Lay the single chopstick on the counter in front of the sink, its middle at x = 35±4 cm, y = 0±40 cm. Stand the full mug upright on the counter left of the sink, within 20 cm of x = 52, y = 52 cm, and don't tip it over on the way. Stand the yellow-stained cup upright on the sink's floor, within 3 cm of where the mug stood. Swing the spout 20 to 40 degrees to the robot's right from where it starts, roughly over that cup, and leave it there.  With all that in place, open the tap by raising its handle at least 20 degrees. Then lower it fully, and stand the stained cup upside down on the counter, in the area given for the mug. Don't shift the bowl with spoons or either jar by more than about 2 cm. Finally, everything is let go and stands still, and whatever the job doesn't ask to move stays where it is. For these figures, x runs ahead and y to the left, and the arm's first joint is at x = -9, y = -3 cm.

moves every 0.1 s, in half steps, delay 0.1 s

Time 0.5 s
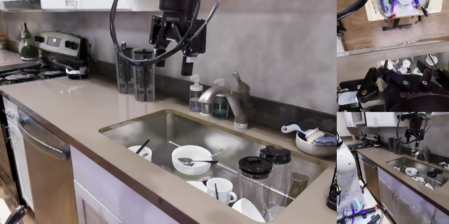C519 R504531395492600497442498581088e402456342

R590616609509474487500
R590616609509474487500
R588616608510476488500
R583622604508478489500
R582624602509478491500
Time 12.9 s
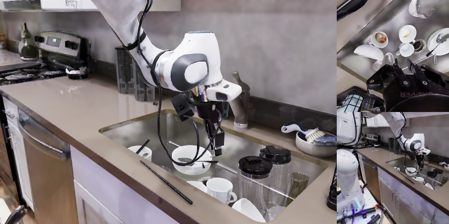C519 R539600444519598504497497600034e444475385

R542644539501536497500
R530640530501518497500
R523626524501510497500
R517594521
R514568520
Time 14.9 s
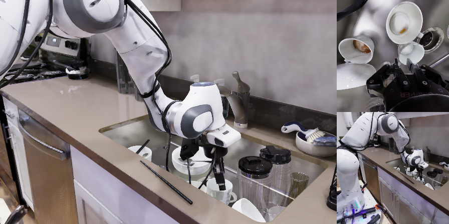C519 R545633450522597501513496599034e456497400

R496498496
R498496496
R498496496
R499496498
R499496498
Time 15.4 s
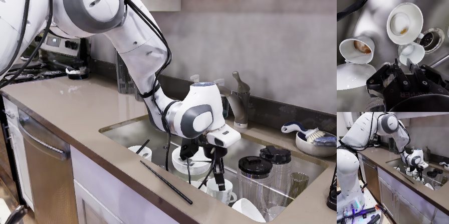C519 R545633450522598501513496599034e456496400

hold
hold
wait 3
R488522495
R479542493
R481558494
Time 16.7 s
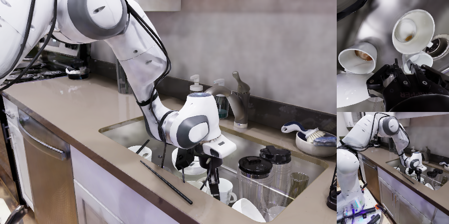C519 R541641447519598500513498599034e457500402

R518528513503500496466
R517524512504500496466
R517520512504500496469
R515520508503500496479
R513520507504500498488
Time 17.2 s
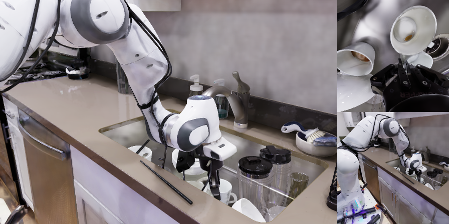C519 R542643448520598500512497599009e457502402

R511522504502500499494
R511522504502500499494
R508522503501500497494
R508522503
R505522502
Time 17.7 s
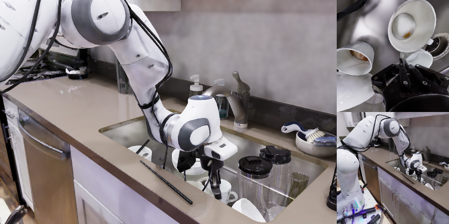C519 R542643449520598501513497599006e458502402

R505522502
R502522499
R500500500
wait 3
R504476509
R510452515502500499494
R516416528
R521380537503500496494
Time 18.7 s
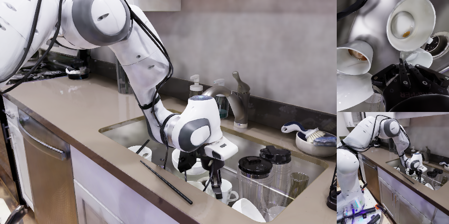C519 R544642450521598502512496599006e457501402

R508346538
R492322533504500496494
R460308518
R432302503503502496494
R405304489501502497494
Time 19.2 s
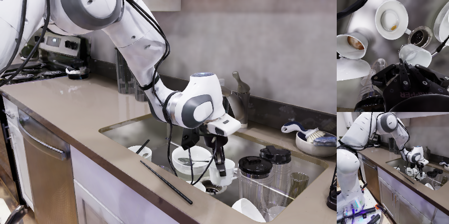C519 R545621458524597505511492599006e451491399

R386308483501500497494
R368322490502490499494
R353338497502482499494
R340368515502468499494
R332392530502458499494
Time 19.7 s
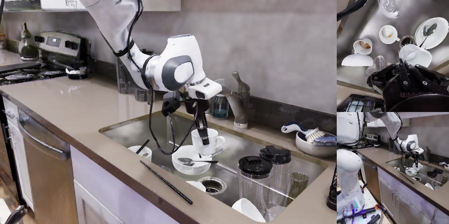C519 R527595463525596509501491600006e437474391

R326416545500448500494
R326432556500440500494
R333438559500436500494
R338440561501434497494
R343440563503434496494
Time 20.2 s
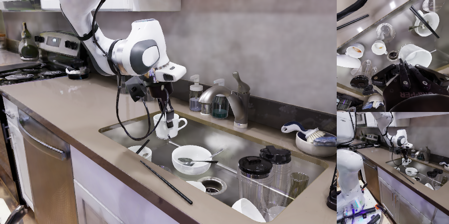C519 R500589476520597516470491595006e428466385

R345440566504434498494
R347442570504436498494
R348444572504438498494
R350446575504440498494
R352448579502440499494
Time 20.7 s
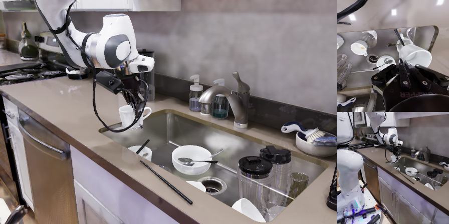C519 R471586491512597523434491575006e422465385

R357450585502442499494
R362456591502442499494
R366464598502444499494
R367470605502444499494
R369474606500446500494
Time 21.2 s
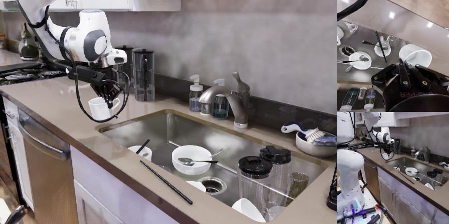C519 R443583507503596527411490545006e418466389

R372474606500446500494
R389482596500454500494
R404488586502460499494
R438510560502472499494
R466528539501482497494
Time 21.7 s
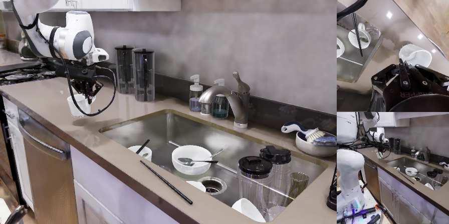C519 R421585524494596526402489517006e418473399

R488532521501490497494
R499526516503494496494
R503510514504496496494
R503496514504498496494
R503492510504498494494
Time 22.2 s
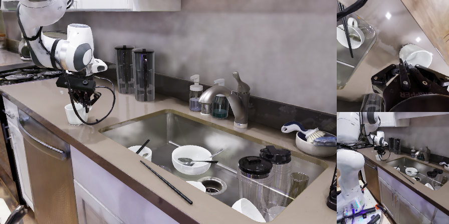C519 R417595527491596525401488512006e419479406

R502496508504498494494
R503496505504498494528
R503496505504498494528
R502494504502498495527
R502490504502498495518
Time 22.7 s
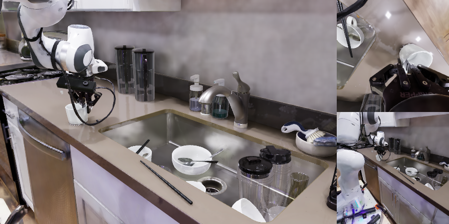C519 R417596527491596525402488512021e419479406

R502486504502498495509
R501484502502498495500
R502488499
R502492495
R504492494
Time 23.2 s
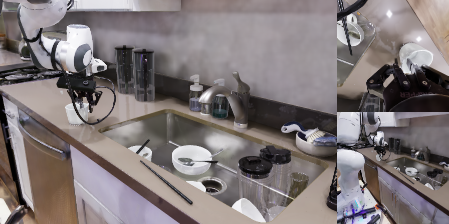C519 R417595528492596526401490510034e418479406

R503494492
R501496493
R500498491
R498500492
R498502492
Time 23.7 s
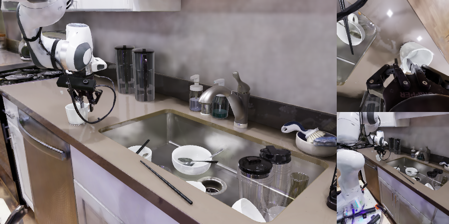C519 R418594528493596527401490511034e418479406

R499502494
R500502496
hold
hold
hold
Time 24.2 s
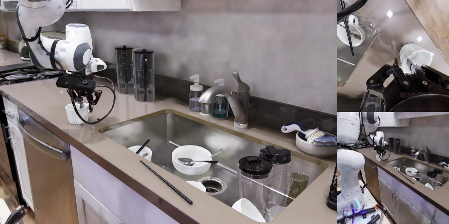C519 R418594527493596526401490511034e418478405

hold
R500470500
R500442500
R522404482498502501500
R543378465495504503500
R587406432491508504500
R621444402488512508500
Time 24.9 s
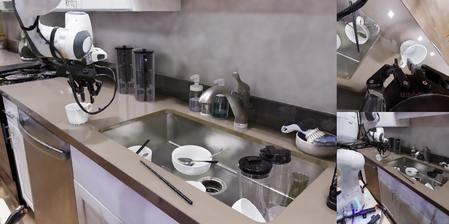C519 R423580525495597525401492514034e418473399

R641488380485512510500
R650516371485512510500
R647526373486510512500
R639524377486510512500
R637520380488510513500
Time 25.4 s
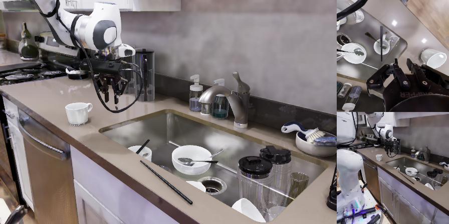C519 R454580502495599516404491525034e423467389

R636514383488510513500
R635514385488510513500
R636514387488510513500
R636516392490510512500
R638516395490510512500
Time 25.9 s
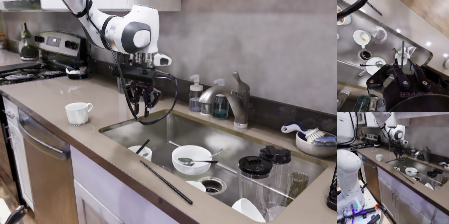C519 R483583478492600506407491536034e430466383

R639530402491510513500
R641544411493508513500
R637574429495506512500
R631600444495504512500
R615624462496502511500
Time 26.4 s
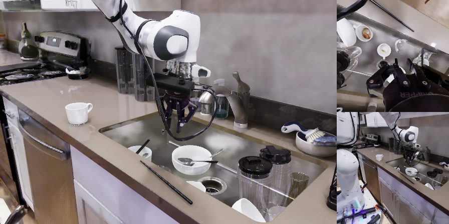C519 R509590455489599500411491545034e439470382

R603636478498500510500
R590648493501498506500
R583654505504496504500
R573648513506496504500
R566640516508496503500
